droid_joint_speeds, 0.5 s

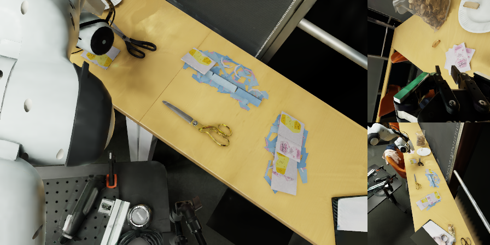R joints -19 48 22 -94 101 152 107, 790 82 128, 67 58 -46, -8 -56 -82, 29. Camera 156 -197 852, 34 -16 -93, -5 -99 15

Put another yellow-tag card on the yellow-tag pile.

[0.00, -0.16, -0.12, -0.06, -0.96, -0.12, -0.13, 0.68]
